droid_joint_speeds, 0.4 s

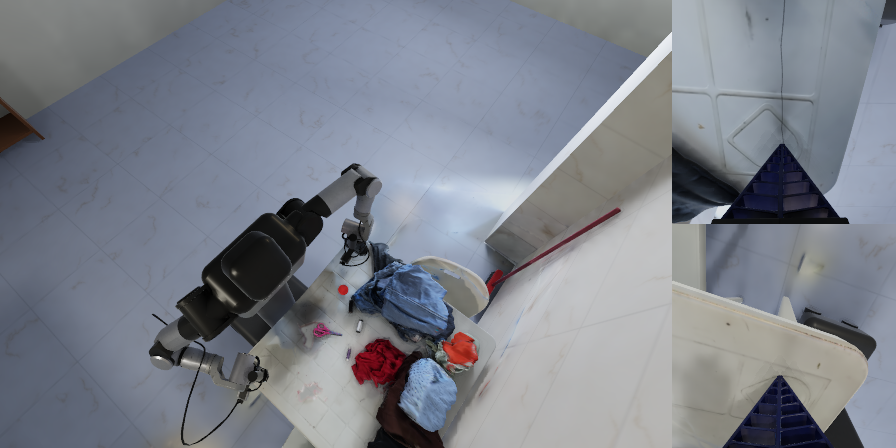R joints 18 -40 15 -128 -31 85 6, 129 -273 25, 0 0 -100, -94 -34 0, 0. L joints -36 95 -100 -118 33 28 103, 104 426 27, -1 0 -100, -100 -7 1, 0. Camera 440 -126 1597, -29 35 -89, 77 64 0

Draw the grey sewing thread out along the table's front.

[0.11, 0.15, -0.07, -0.22, 0.11, 0.18, 0.40, 0.61, 0.00, 0.00, 0.00, 0.00, 0.00, 0.00, 0.00, 1.00]
